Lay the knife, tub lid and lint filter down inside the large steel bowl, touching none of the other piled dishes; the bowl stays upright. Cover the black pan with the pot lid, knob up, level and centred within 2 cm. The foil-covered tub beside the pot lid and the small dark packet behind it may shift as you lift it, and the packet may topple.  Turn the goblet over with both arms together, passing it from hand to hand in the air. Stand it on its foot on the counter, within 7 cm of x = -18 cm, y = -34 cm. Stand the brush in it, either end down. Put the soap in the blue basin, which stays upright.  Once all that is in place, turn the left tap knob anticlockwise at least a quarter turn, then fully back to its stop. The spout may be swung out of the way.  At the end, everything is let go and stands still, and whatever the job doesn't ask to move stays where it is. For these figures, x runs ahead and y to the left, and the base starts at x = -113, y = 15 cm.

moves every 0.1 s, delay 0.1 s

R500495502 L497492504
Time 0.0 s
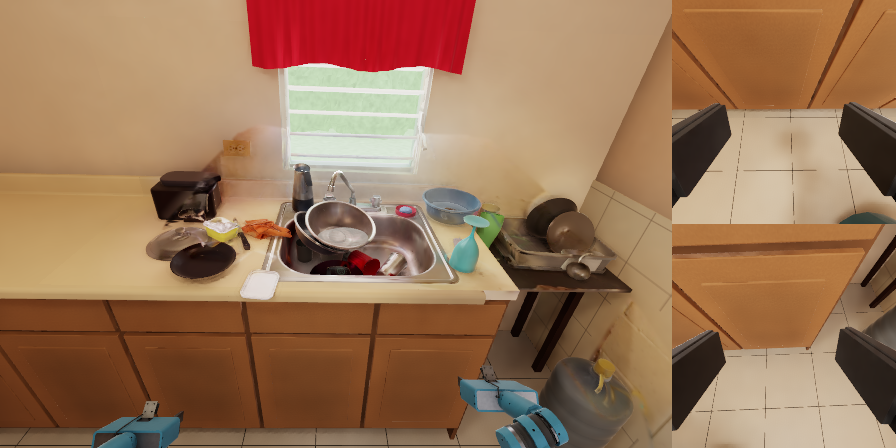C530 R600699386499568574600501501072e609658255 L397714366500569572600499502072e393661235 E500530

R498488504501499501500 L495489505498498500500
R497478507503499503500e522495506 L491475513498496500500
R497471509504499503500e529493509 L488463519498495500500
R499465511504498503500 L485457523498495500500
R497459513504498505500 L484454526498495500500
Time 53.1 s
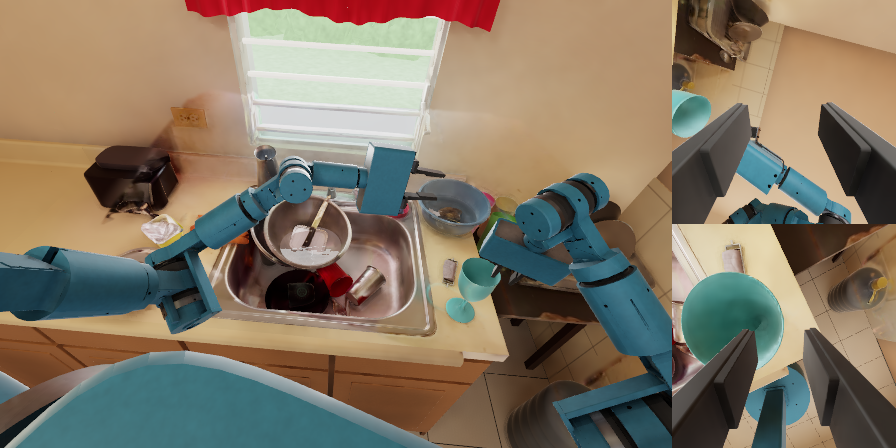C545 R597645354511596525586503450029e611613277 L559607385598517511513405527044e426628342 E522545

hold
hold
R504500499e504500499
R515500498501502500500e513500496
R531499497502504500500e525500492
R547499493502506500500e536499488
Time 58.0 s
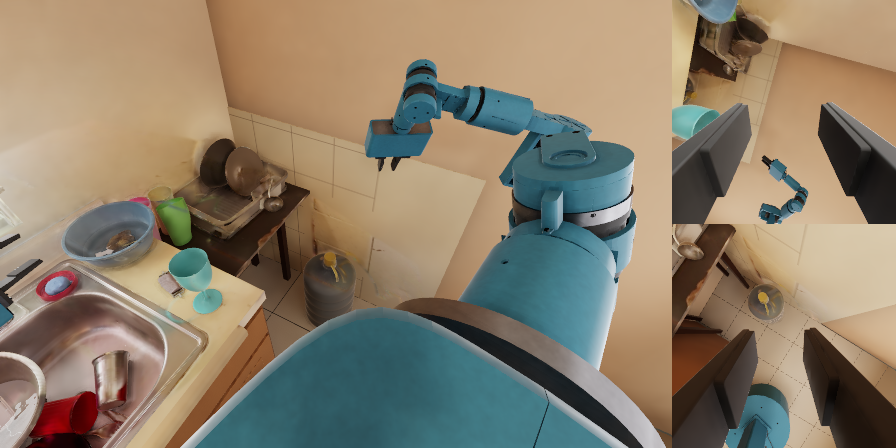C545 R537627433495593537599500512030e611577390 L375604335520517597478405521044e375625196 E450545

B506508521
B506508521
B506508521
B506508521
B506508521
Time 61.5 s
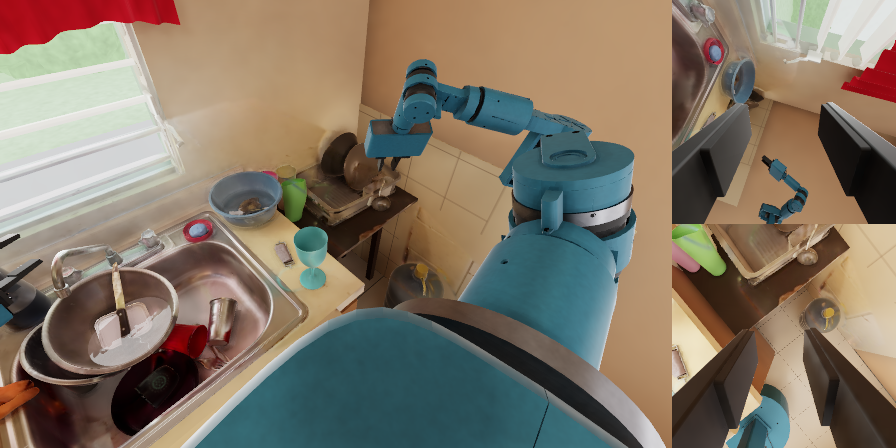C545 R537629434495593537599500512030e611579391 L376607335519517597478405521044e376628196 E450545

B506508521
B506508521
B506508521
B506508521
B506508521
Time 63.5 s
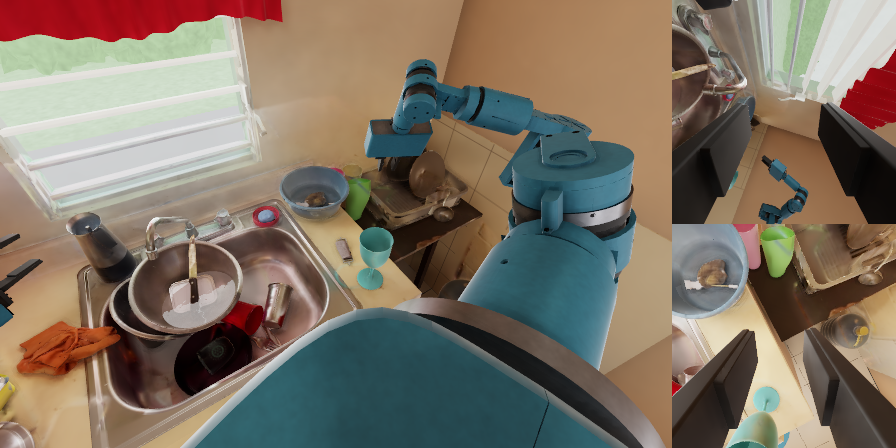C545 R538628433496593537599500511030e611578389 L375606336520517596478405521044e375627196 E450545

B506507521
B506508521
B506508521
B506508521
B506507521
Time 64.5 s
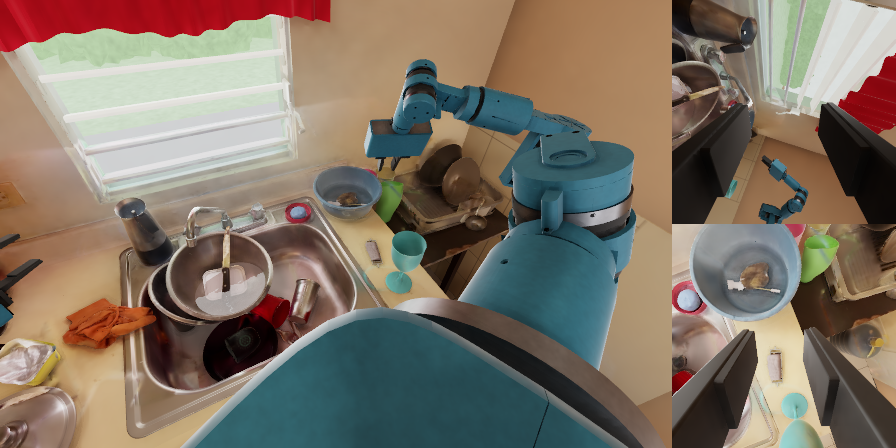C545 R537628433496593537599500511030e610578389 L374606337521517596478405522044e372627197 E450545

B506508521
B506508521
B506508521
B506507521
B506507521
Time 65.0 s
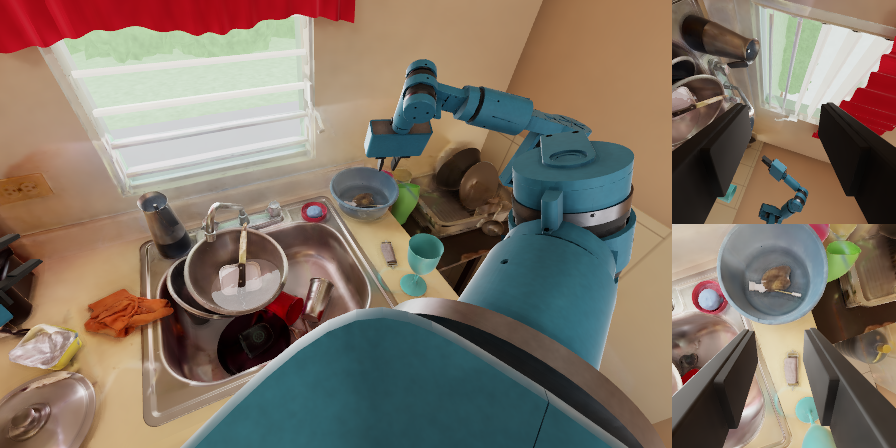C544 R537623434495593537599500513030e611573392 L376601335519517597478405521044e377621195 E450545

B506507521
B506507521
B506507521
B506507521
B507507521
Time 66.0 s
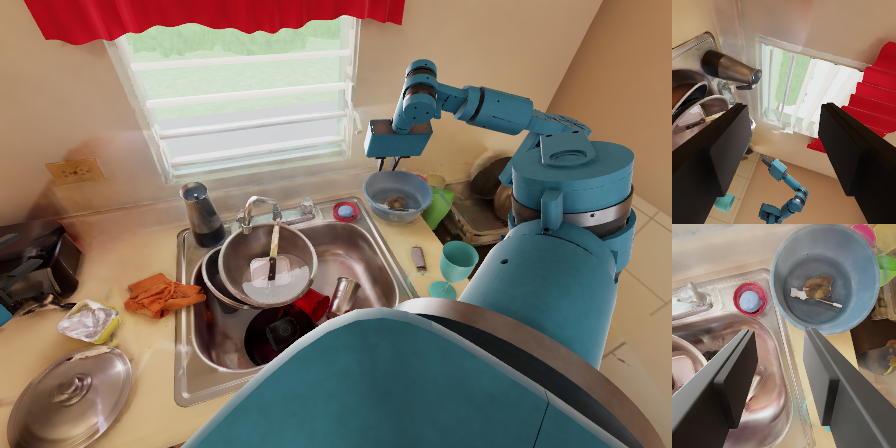C545 R538627434496593537599500511030e611577390 L375605337520517596478405521044e374625197 E450545

B506508521
B506508521
B506508521
B506507521
B506507521
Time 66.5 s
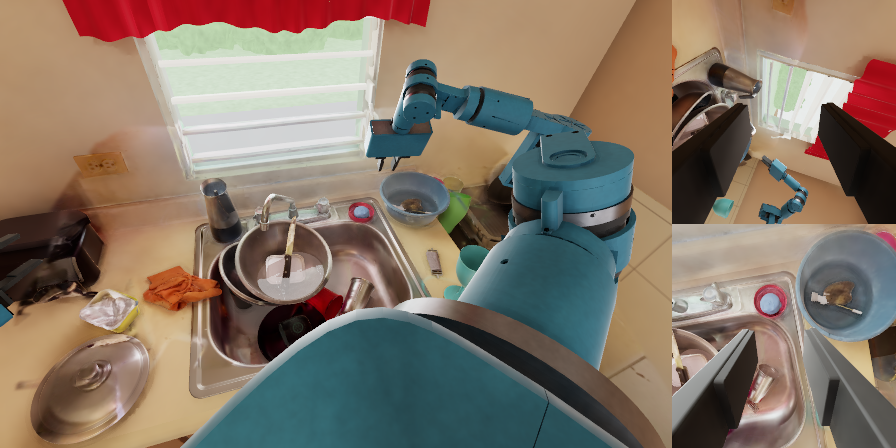C545 R536627439495593537599500513030e610578396 L374605339519517597478405521044e376626200 E450545

B506507521
B507507521
B507507521
B507507521
B506507521
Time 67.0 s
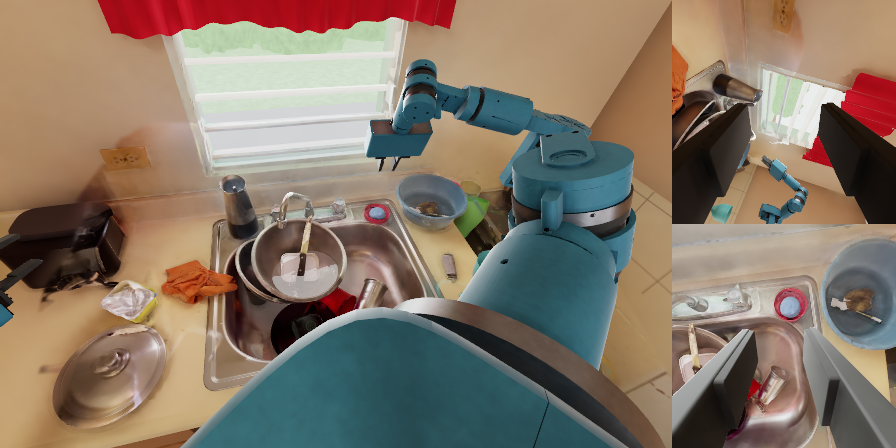C545 R539626435495593537599500512030e612576392 L377604338520517597478405521044e377625198 E450545

B506507521
B506507521
B506507521
B506507521
B506507521
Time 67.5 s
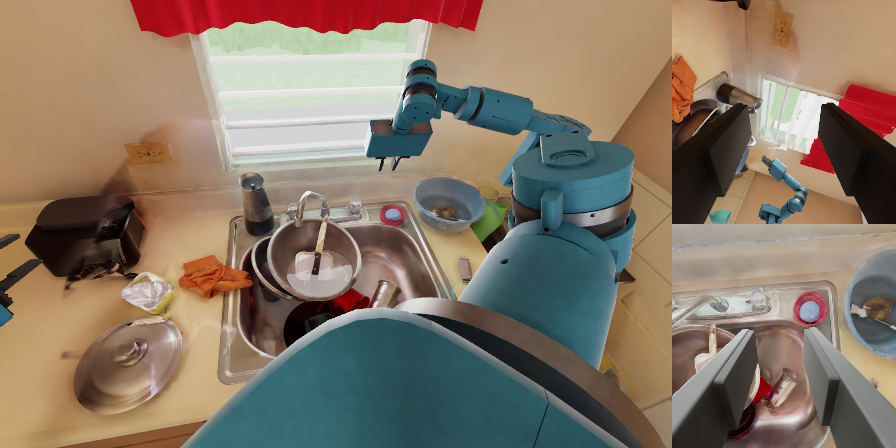C545 R536625435495593537599500512030e610576391 L374603337520517597478405521044e374624197 E450545

B505506516
B503504510
B502502505
hold
hold
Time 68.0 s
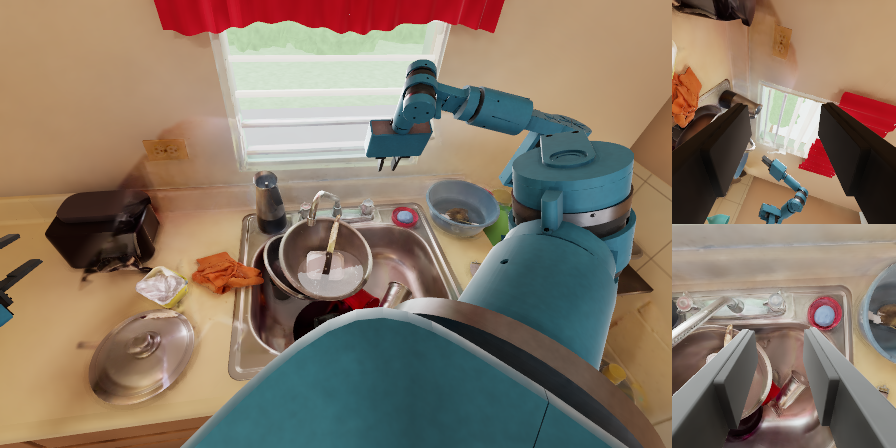C545 R537630433496593537599500511030e610580389 L373608337521517596478405522044e371629198 E450545

hold
hold
R512506501500509500500
R523511503499517501500
R537516504498523502500
R547520505498530502500e521499486
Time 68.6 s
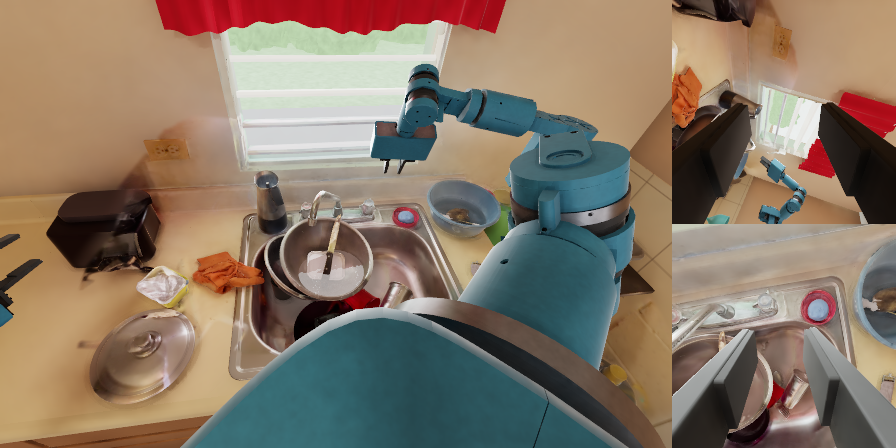C545 R544633433501593536600502492030e613579387 L373608337521517596478405522044e371629198 E450545

R556524505497535502500e522496485
R560529504497538502500
R563528505497539502500
R562527505497539502500
R562526506497539502500
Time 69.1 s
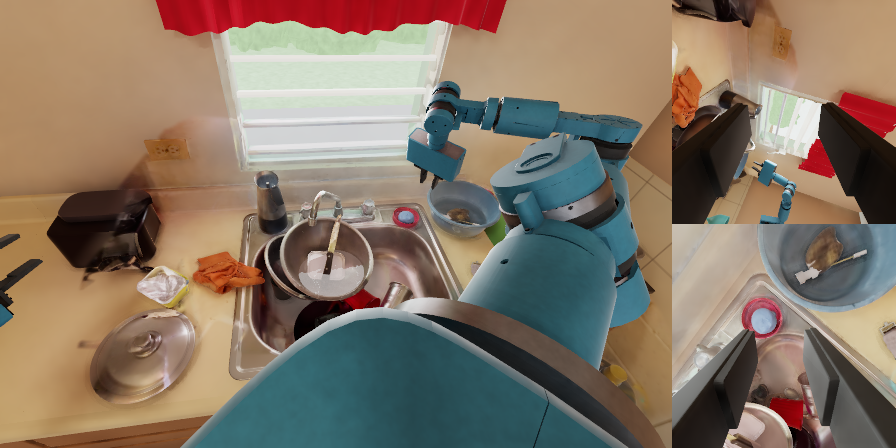C545 R571645436516595527575506434030e624575379 L373608337521517596478405522044e371629198 E450545

R562526506497539503500
R563526505497540502495
R562526505497539502495
R555524505497535502500
R549521504498532502500
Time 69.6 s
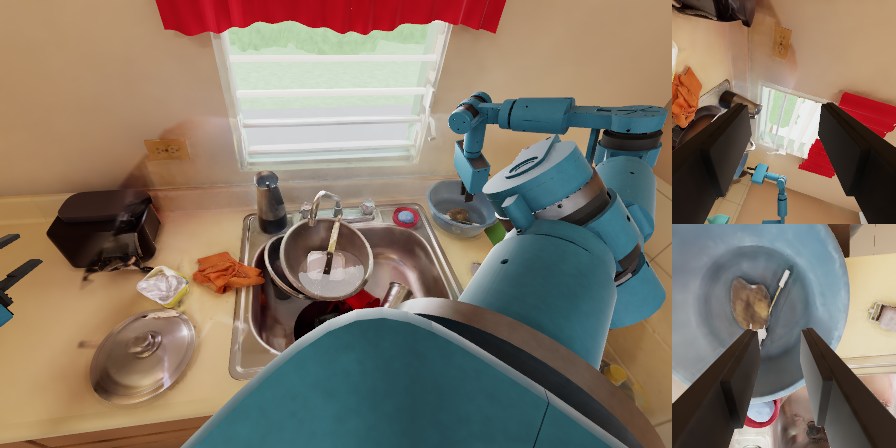C545 R608661439523597503500503400026e628569376 L373608337521517596478405522044e371629198 E450545

R537517504499525502500
R529512503498519501500
R514506501499509501500
R502502500
hold
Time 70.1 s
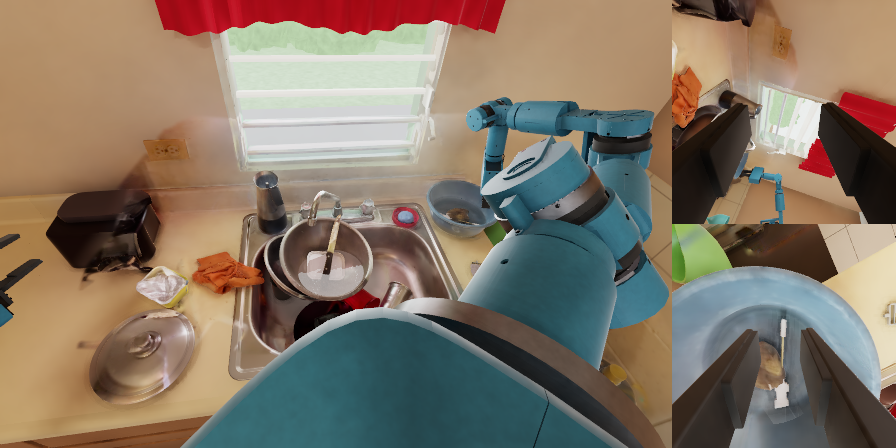C545 R623668440520598493466500406026e627571377 L373608337521517596478405522044e371629198 E450545

hold
hold
R500512500500501499500
R499524499
R498540497500501500500
R498551497500502499500
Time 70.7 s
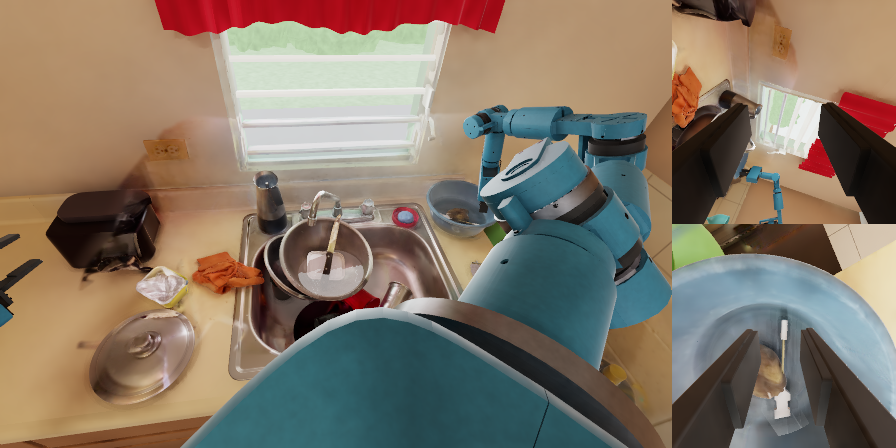C545 R623675440520598493465501406026e625574378 L373608337521517596478405522044e371629198 E450545

R499542497
R499530498
R500519499
R500513499
R500507500
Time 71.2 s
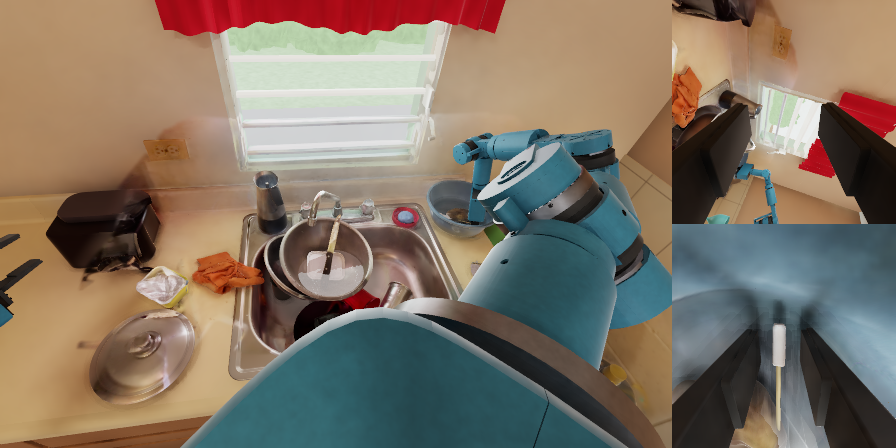C545 R622693440521598493464501407026e620583381 L373608337521517596478405522044e371629198 E450545

hold
R500500500500500500474
R500500500500500500474
R499499500500500501487
R499498499500500500494
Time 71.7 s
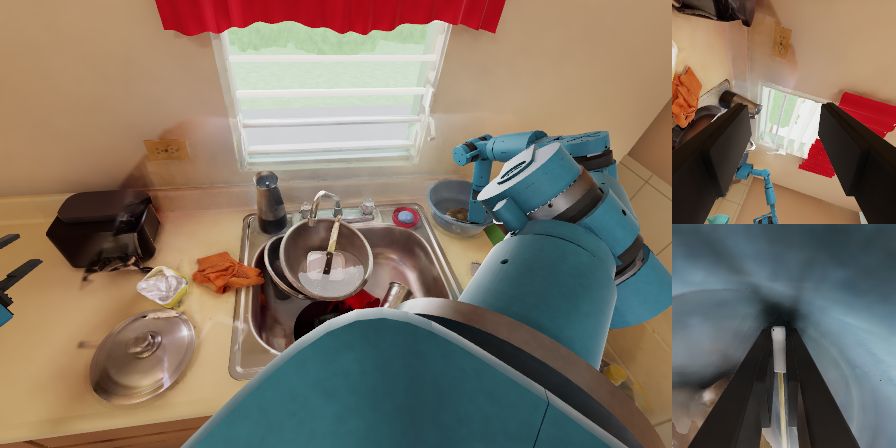C545 R622693440521598493464501407006e620584381 L373608337521517596478405522044e371629198 E450545

R501499500500500500494
R500500500500500500494
hold
hold
hold
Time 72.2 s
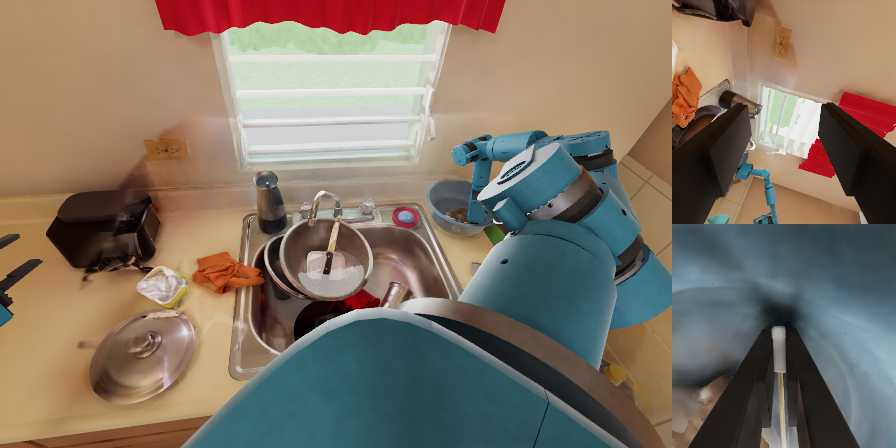C545 R622693439520598493464501407006e620583381 L373608337521517596478405522044e371629198 E450545

hold
R500491500
R500483500
R501472499
R501464497
R501452489499503499495
R501444482499505498495
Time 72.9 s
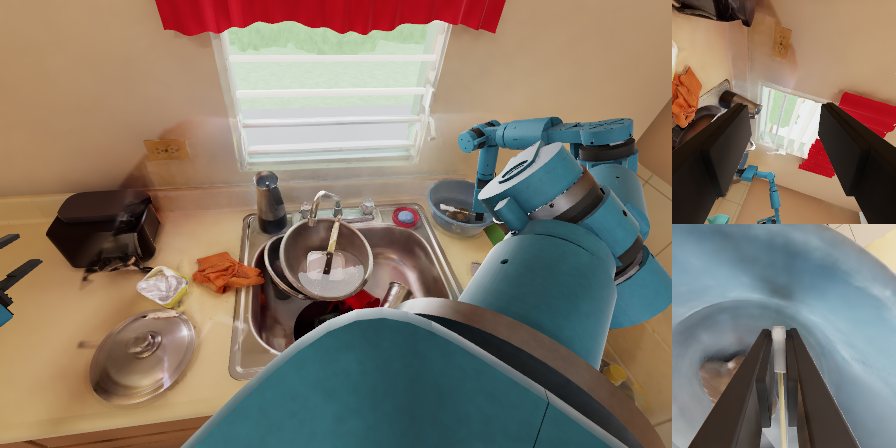C545 R622679437521597492463500407006e625575378 L373608337521517596478405522044e371629198 E450545

R499449469497511496495
R498457455495518494495
R497464450495519493495
R497467447494520493495
R496468446492521492495
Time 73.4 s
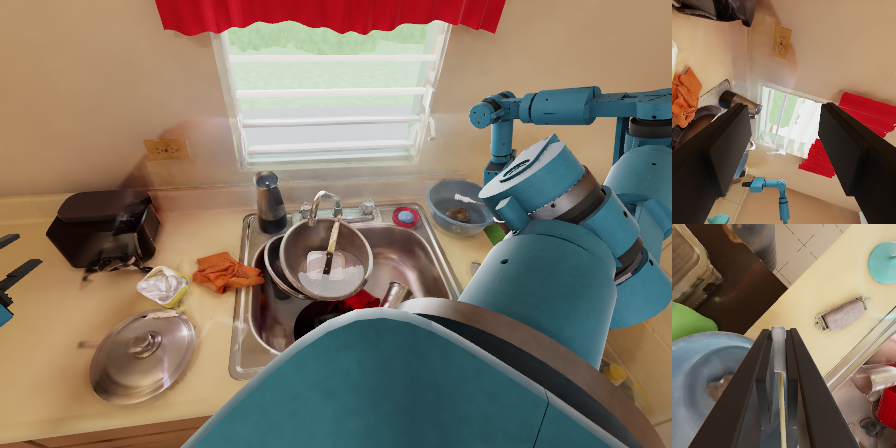C545 R620655415525594477437498422006e633559371 L373608337521517596478405522044e371629198 E450545

R497468446490521492495
R496469446487520492495
R496469446485520491495
R495470446481520492495
R496469445478520492495
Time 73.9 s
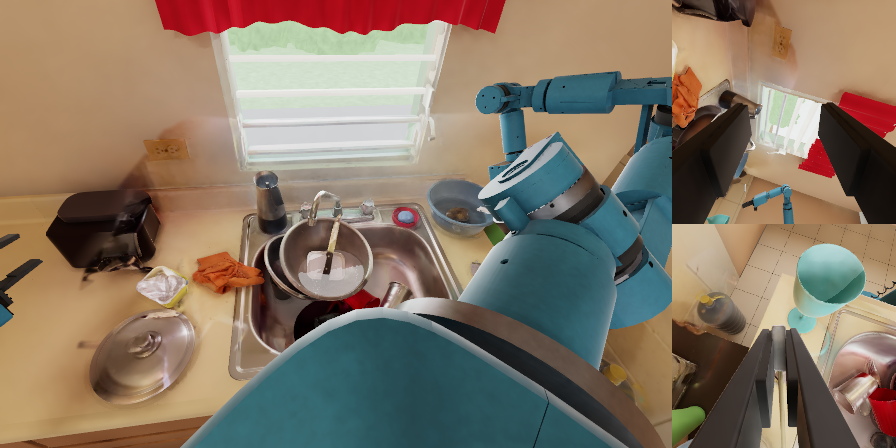C545 R617638384524579443410495456006e635552368 L373608337521517596478405522044e371629198 E450545

R496469445474519491495
R496469444470519492495
R495472446470519493495
R497472446469519492495
R499501463479513494495
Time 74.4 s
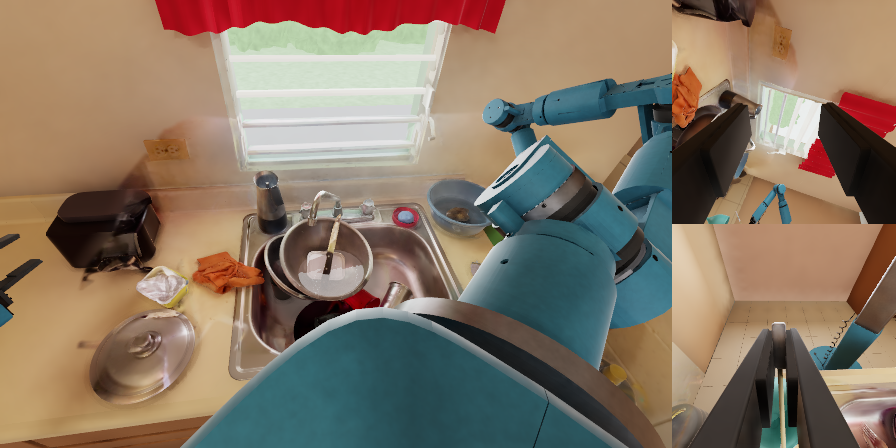C545 R614621353503534406400495496006e633552370 L373608337521517596478405522044e371629198 E450545

R501530481489507496495
R500538491495503498495
R500540497
R499532499
R500523500
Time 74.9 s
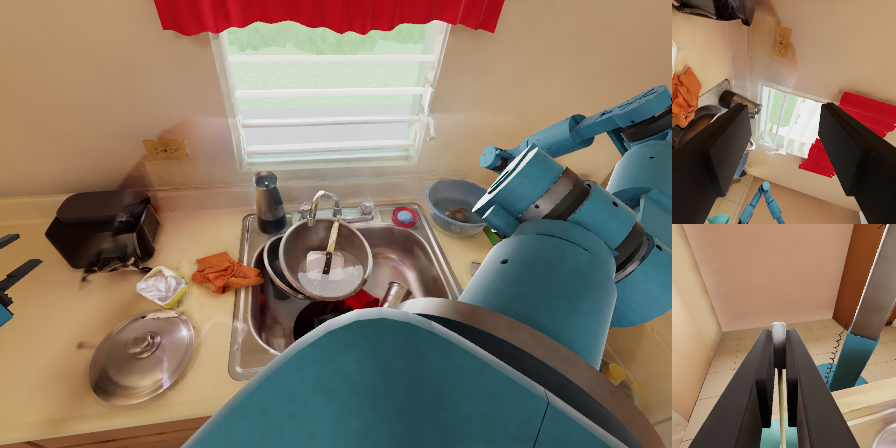C545 R614635345494520402400501506006e629562375 L373608337521517596478405522044e371629198 E450545

R500519500
R500517499
R500509499500500500531
R500502500500500500531
R500500500500500500520
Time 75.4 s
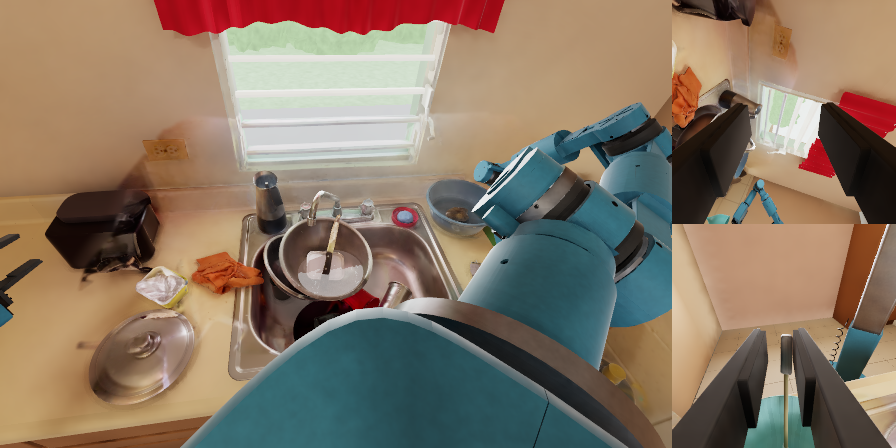C545 R614643345494519402400500506024e627570377 L373608337521517596478405522044e371629198 E450545

hold
hold
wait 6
R500495510
R501491520
R497489537503500500500
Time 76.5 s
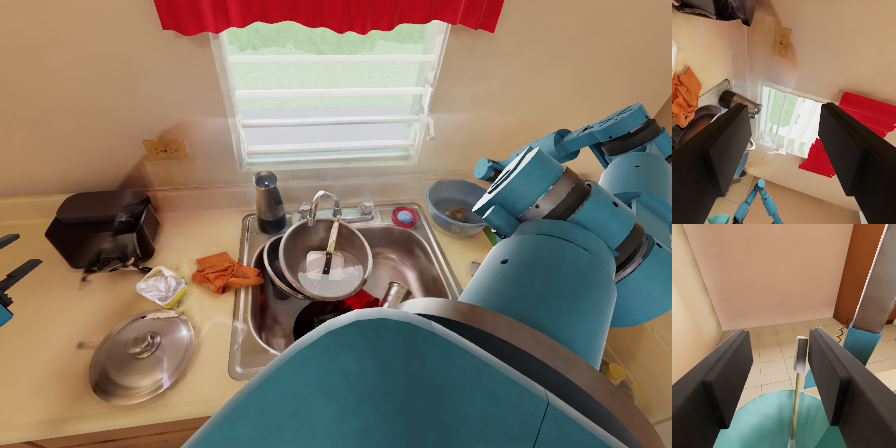C545 R614642348494519402400501506036e627570377 L373608337521517596478405522044e371629198 E450545

R493487551506500500500
R481499556515501500500
R471510557522501499500
R467512556523501499500
R466513555524502499500
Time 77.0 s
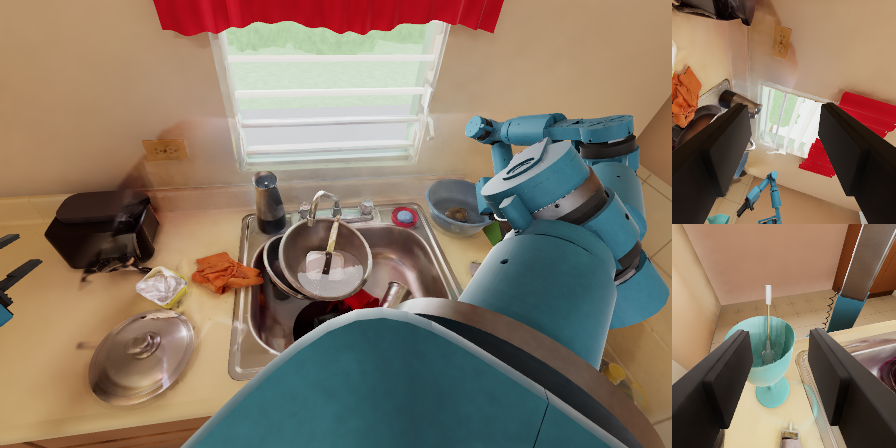C545 R606641376495543410400503507036e623575380 L373608337521517596478405522044e371629198 E450545

R467514555524501499500
R467515555524501499500
R467516554524501498500
R468517554523501498500
R469519554523501499509
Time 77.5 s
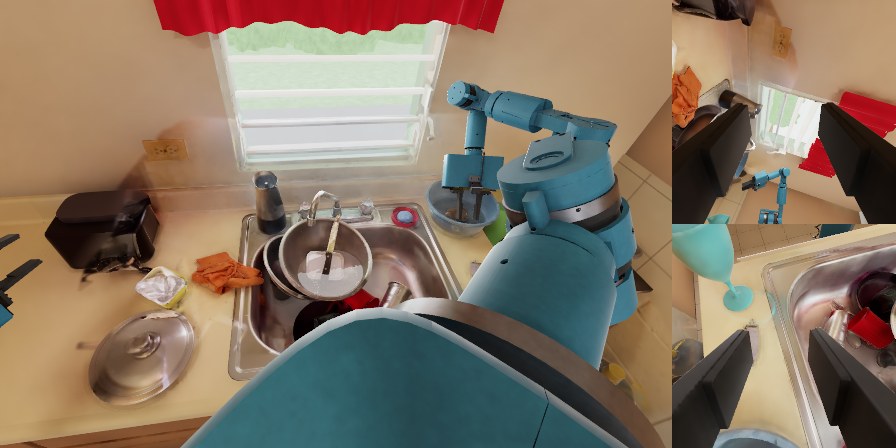C545 R589650406496579439401504512036e617578384 L373608337521517596478405522044e371629198 E450545

R469520552523501499509
R470521551522501498508
R470523551522501498505
R470522549521501498507
R473521546520500498505
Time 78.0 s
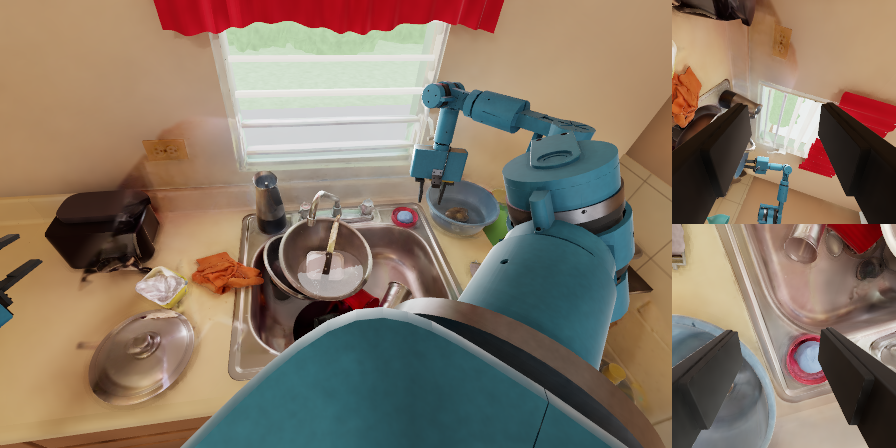C545 R573662437498598480401501516051e611582387 L373608337521517596478405522044e371629198 E450545

R480516533514500498500
R487510520509500499500e492511502
R493505510505500500500e497508500
R498502500
hold
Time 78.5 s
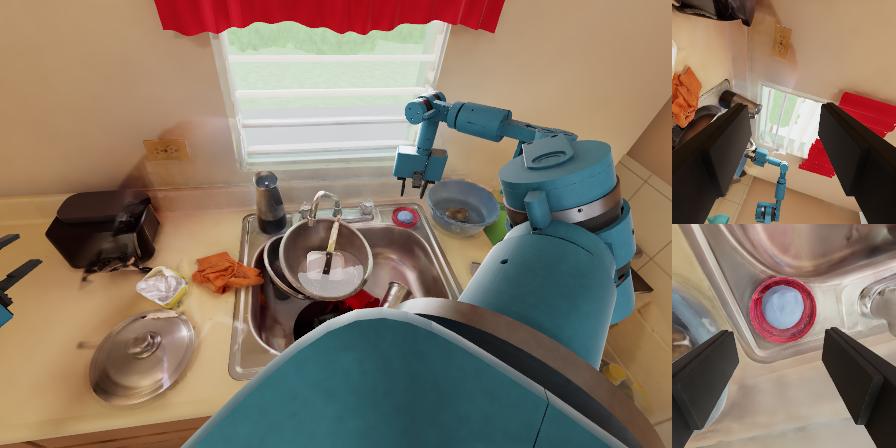C545 R565668450500600500401500516055e607586389 L373608337521517596478405522044e371629198 E450545

hold
R500510500500504500500
R499520499500507500500
R499534498499509500505
R498544499499511500505
R499536498500506499500
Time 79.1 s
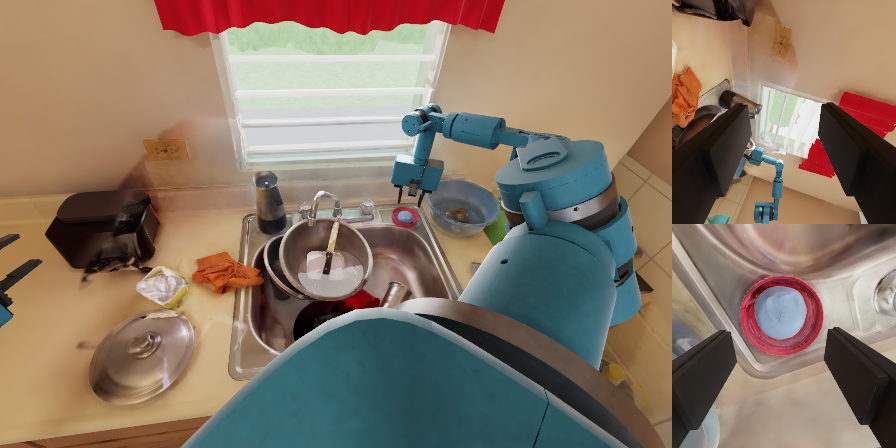C545 R565679450500600500404500528058e606589389 L373608337521517596478405522044e371629198 E450545

R500525498
R500516499
R500511499
R500509499
R500509499
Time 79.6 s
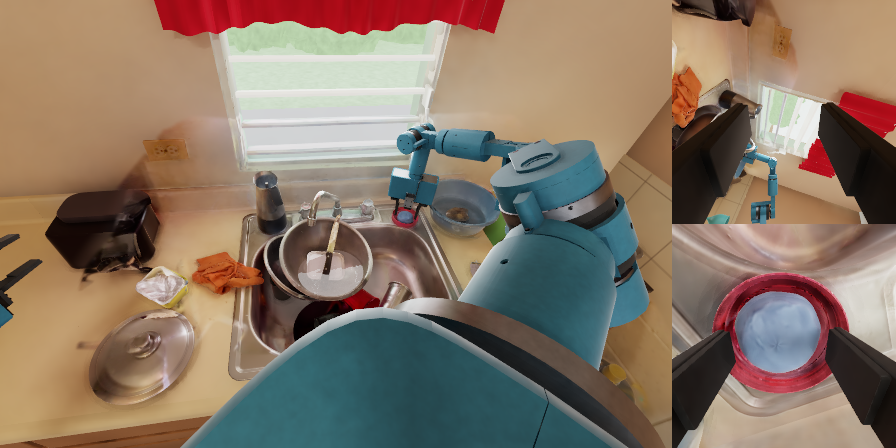C545 R565690450501600500405501531059e603594389 L373608337521517596478405522044e371629198 E450545

R500505500
hold
R500500500500500500495
R500500500500500500495
R500500500500500500493
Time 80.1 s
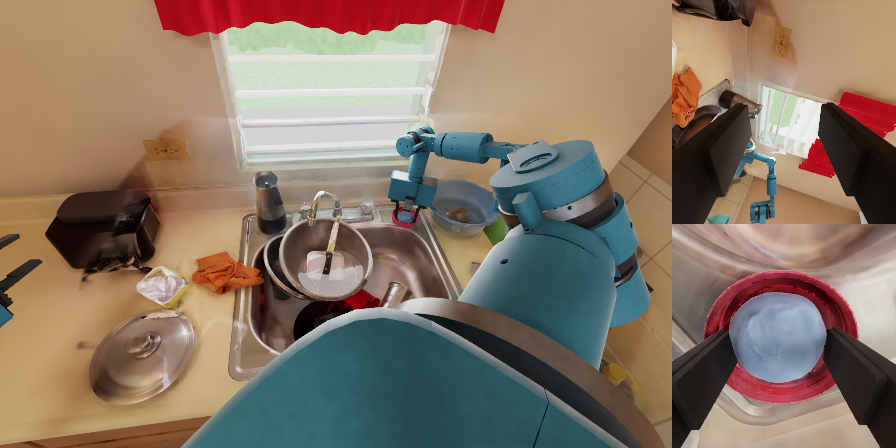C545 R565692450501600500405501531056e602595389 L373608337521517596478405522044e371629198 E450545

R500500500500500501493
R500500500500500500493
R500500500500500500495
R499500500500500501495
R501500500500500500507
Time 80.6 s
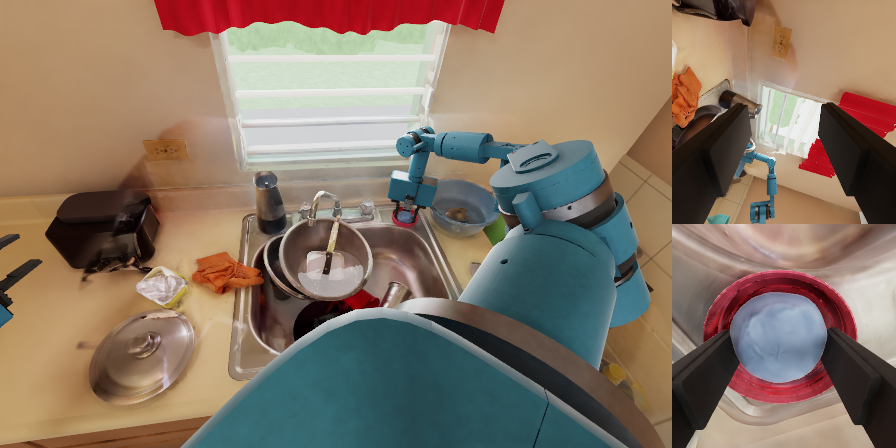C545 R565692450500600500405500531053e602595389 L373608337521517596478405522044e371629198 E450545

hold
hold
hold
R500489500
R500478500
R500461501
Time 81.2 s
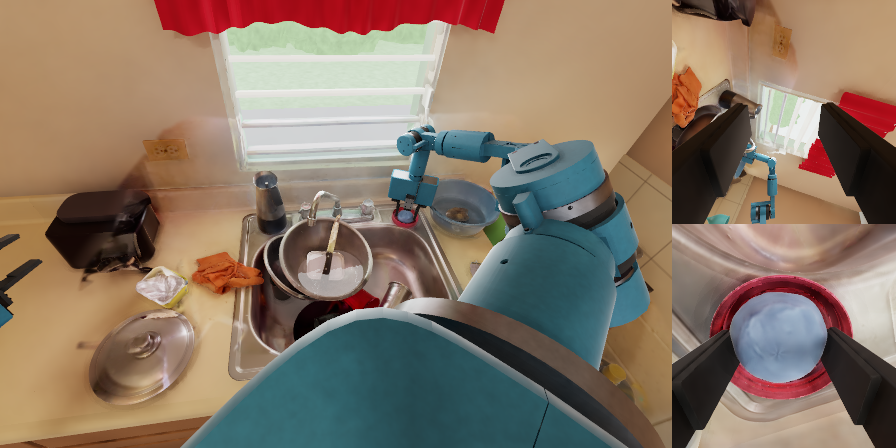C545 R565690449500600500405500531053e604593388 L373608337521517596478405522044e371629198 E450545

R501447501
R523453497
R543464492500501500500
R559481488500503500500
R565496487500503500500
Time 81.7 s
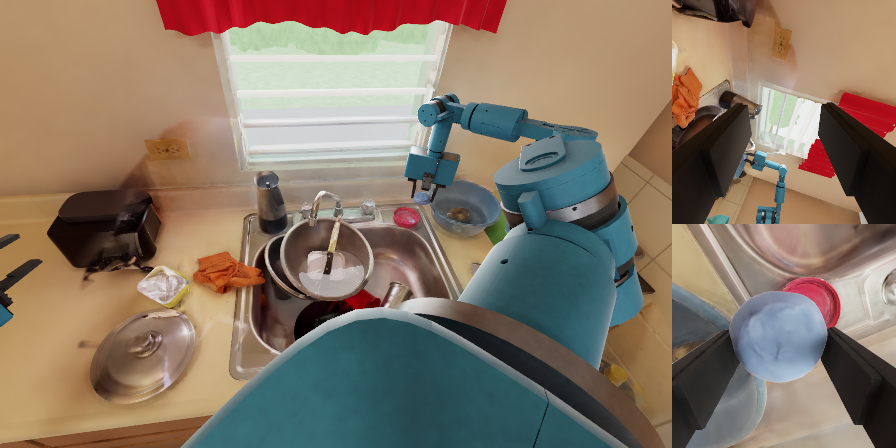C545 R574669447500600499405500531053e614583386 L373608337521517596478405522044e371629198 E450545

R567505486500503498500
R564509486500503499500
R544526489
R524543495
R509543496
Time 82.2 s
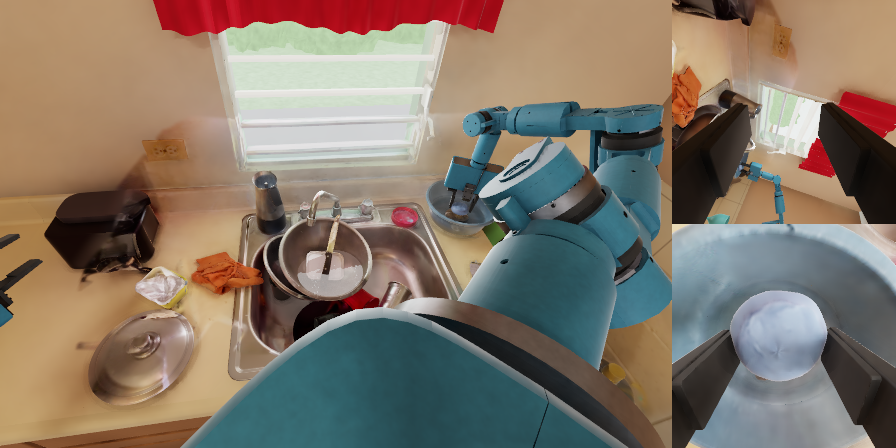C545 R605676441500600500407500535053e628569376 L373608337521517596478405522044e371629198 E450545

R502535497
R500525498
R500518499
R500509500500500500514
R500501500500500500509
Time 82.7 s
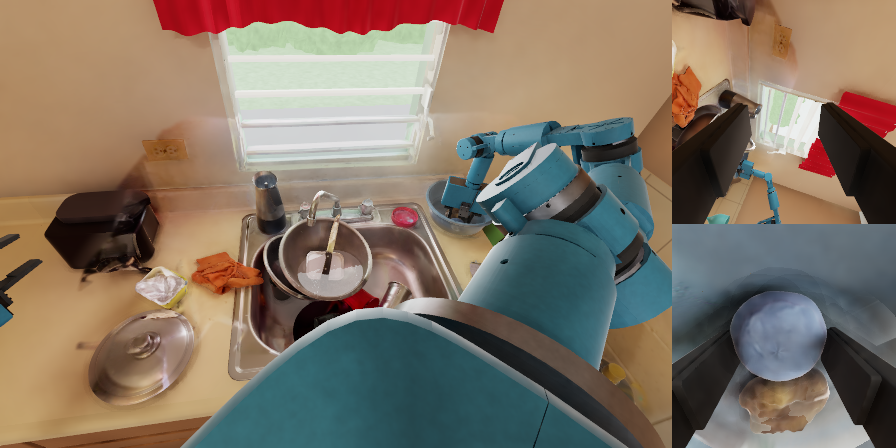C545 R606691440500600500406500535058e624576379 L373608337521517596478405522044e371629198 E450545

hold
hold
hold
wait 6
R500489500
R500477500
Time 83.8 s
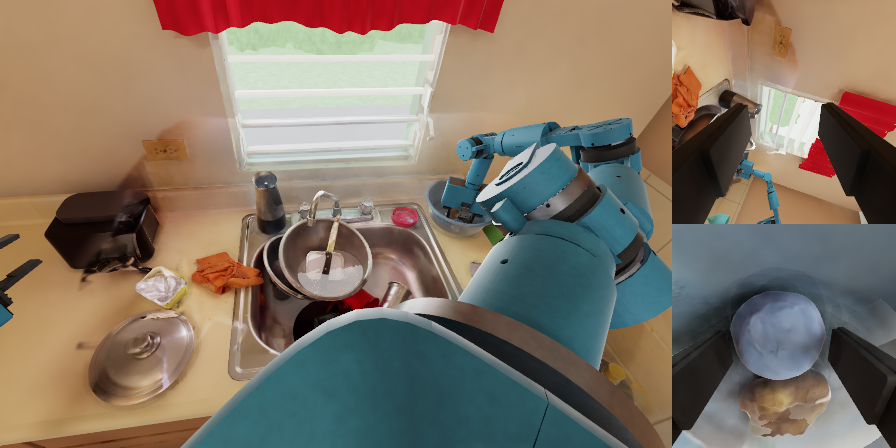C545 R606690440500600500406500535063e625575378 L373608337521517596478405522044e371629198 E450545

R501458498
R501443495
R504462471501497500500
R505486446501495500500
R511497434500494498495
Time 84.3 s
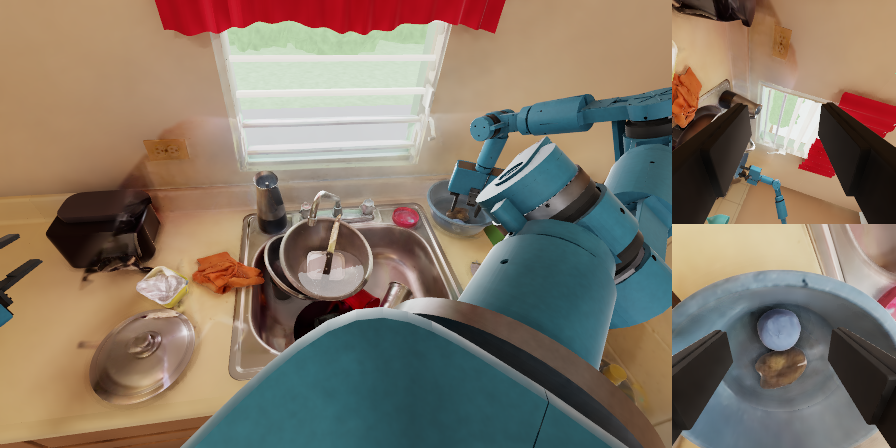C545 R605671431499600501405499532063e631558372 L373608337521517596478405522044e371629198 E450545

R511503433500494498495
R510504435499494499500
R508504438499494499500
R507503454499496499500
R505502469
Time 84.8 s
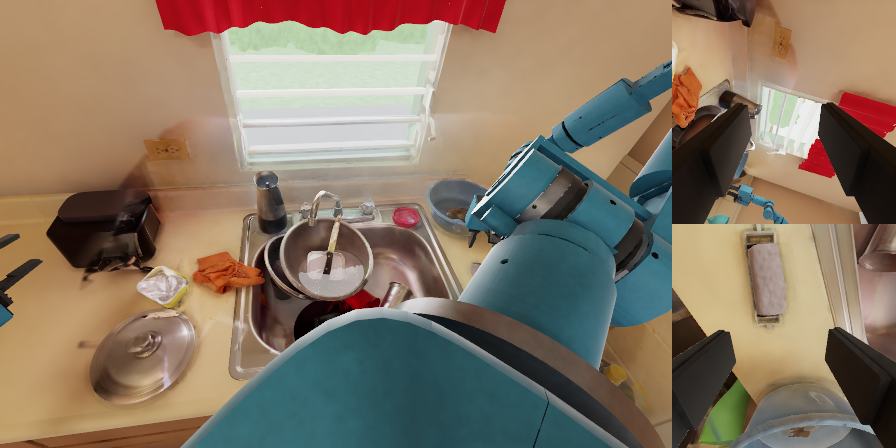C545 R608673397500600501402500522059e632534365 L373608337521517596478405522044e371629198 E450545

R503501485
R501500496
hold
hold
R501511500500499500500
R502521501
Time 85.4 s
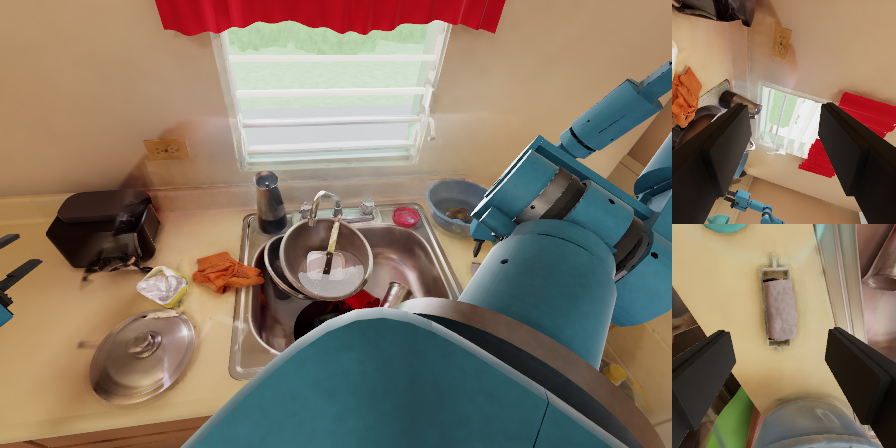C545 R609674392500600500402500521059e631532365 L373608337521517596478405522044e371629198 E450545

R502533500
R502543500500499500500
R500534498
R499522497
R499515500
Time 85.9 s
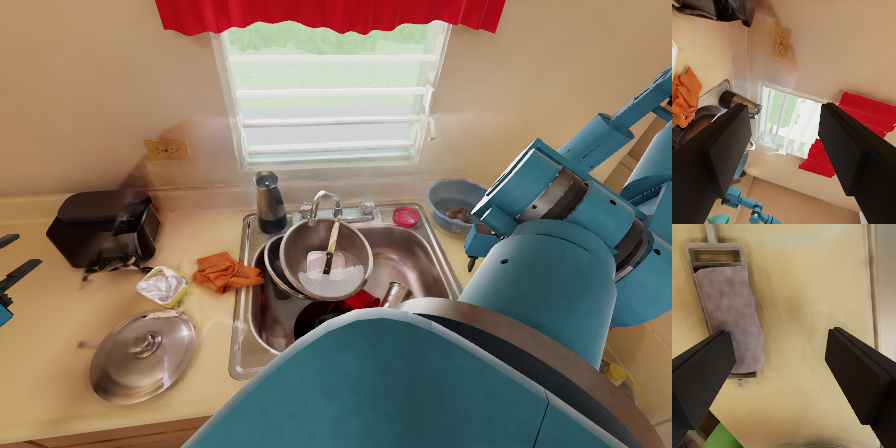C545 R611691392501600500402501520059e631545370 L373608337521517596478405522044e371629198 E450545

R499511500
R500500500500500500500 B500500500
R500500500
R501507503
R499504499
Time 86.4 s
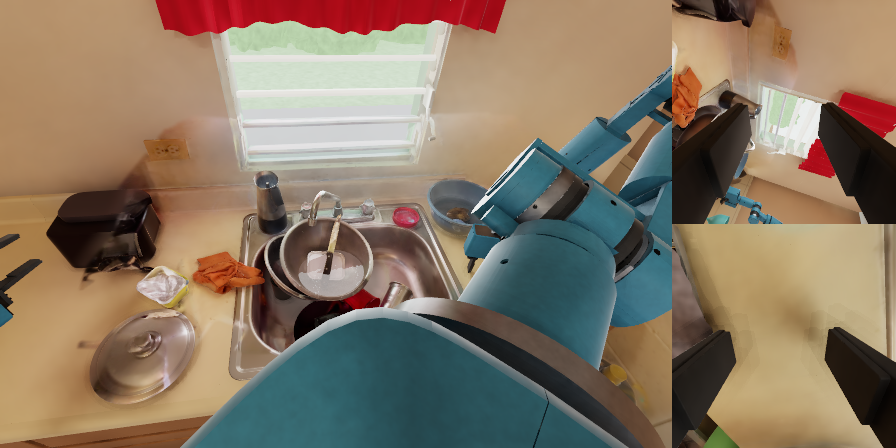C545 R611693392501600500402501520059e631547370 L373608337521517596478405522044e371629198 E450545

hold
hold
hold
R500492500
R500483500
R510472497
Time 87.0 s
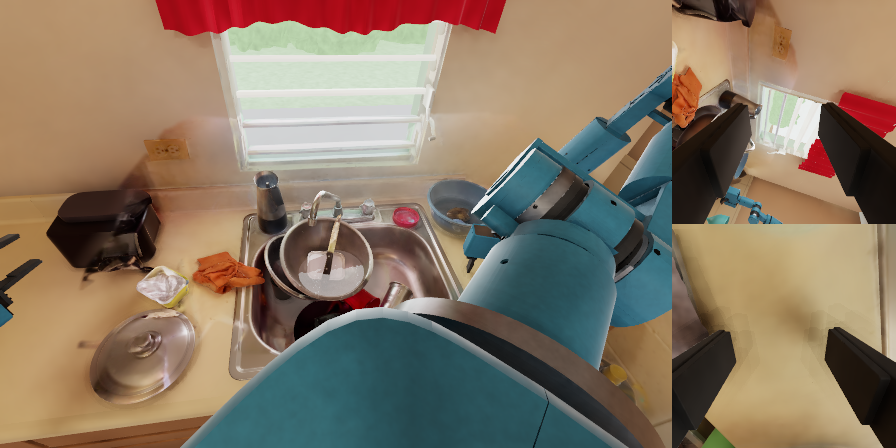C545 R611691392501600500402501520059e631545370 L373608337521517596478405522044e371629198 E450545

R519464494500499500500
R529468491
R536474488500499500500
R529482490
R518488495
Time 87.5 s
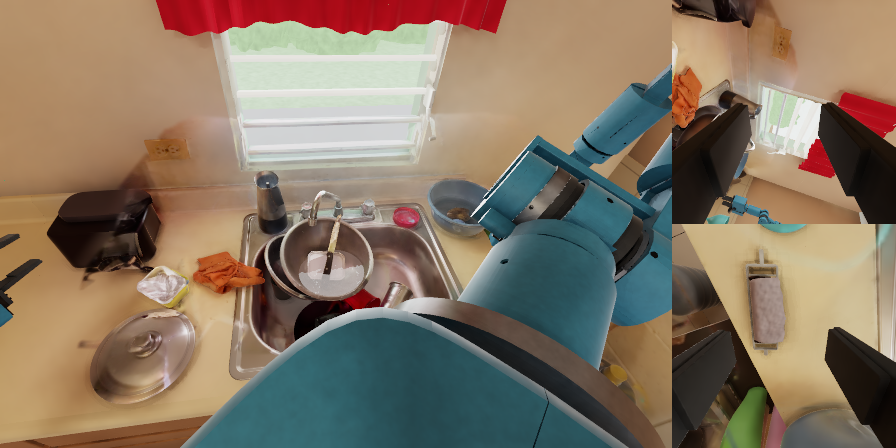C545 R623676387501600500401501517059e630529364 L373608337521517596478405522044e371629198 E450545

R508494498
R501498501
hold
hold
R499510500
R499520499500501501500
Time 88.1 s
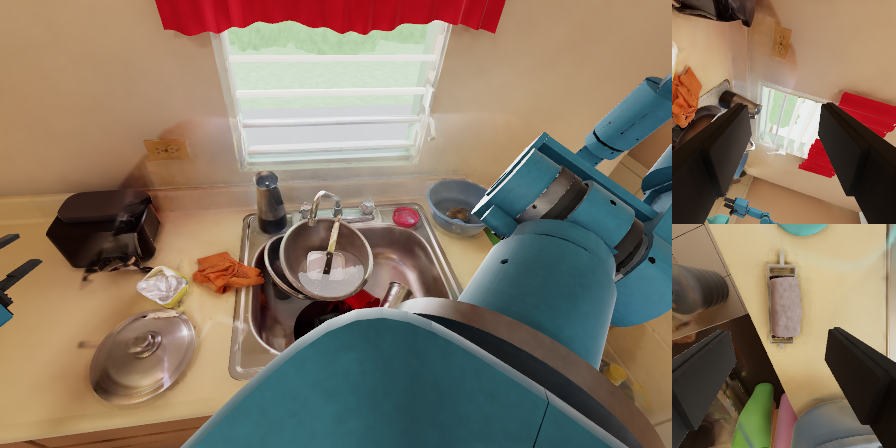C545 R626674387501600501402500518059e631528362 L373608337521517596478405522044e371629198 E450545

R499533498
R498542499500501500500
R499533496
R499522496
R499514500
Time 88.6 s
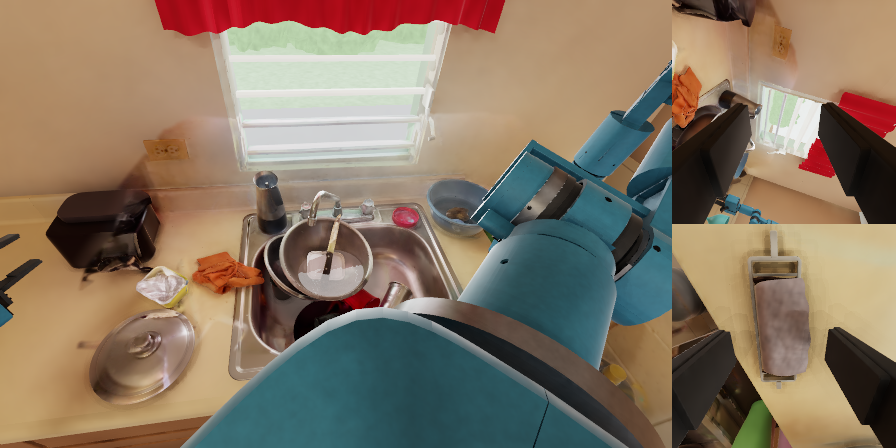C545 R626690386500600500402500520059e630540370 L373608337521517596478405522044e371629198 E450545

R499511500
R500506500
hold
R499500500500500500460
R499500500500500500460
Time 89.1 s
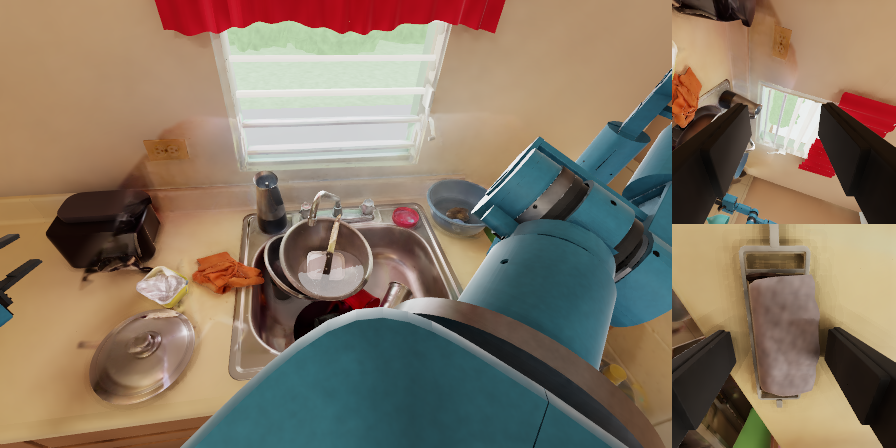C545 R626694386500600500402500519052e632544370 L373608337521517596478405522044e371629198 E450545

R500500500500500500460
R500500500500500500461e497499503
R500500500500500500461e497499503
R501500499499500500461
hold
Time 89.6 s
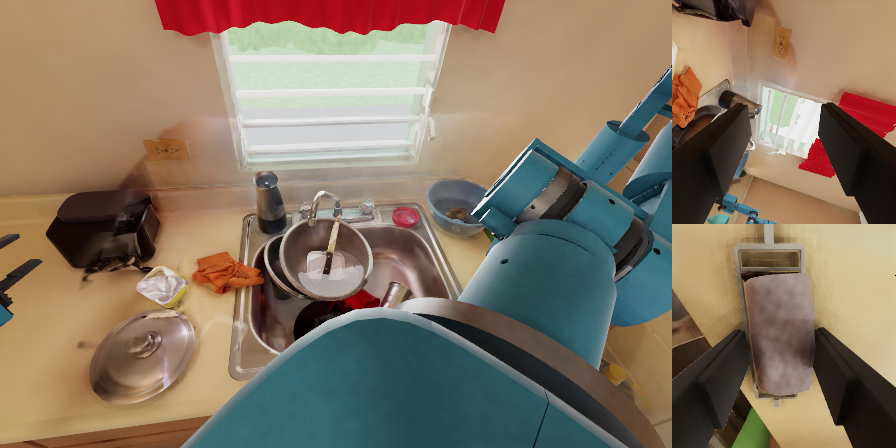C545 R626694386500600500402500519040e631544370 L373608337521517596478405522044e371629198 E450545

hold
Re503501498
Re503501497
R498500502
hold
